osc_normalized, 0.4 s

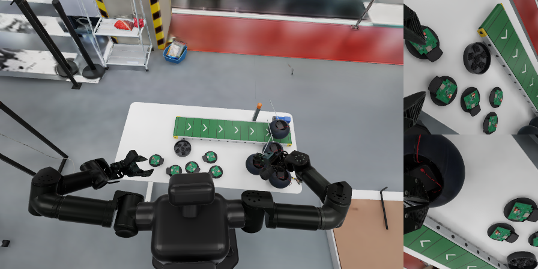R 382 -372 133, 45 39 -80, 60 53 60, 5. L 347 244 143, 41 -58 -71, -82 -58 0, 72. Camera -147 -27 1395, 48 -2 -88, -2 -100 1

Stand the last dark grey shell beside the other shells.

[0.005, -0.002, -0.003, 0.000, 0.000, 0.000, 1.00, 0.000, 0.000, 0.000, 0.000, 0.000, 0.000, -0.50]
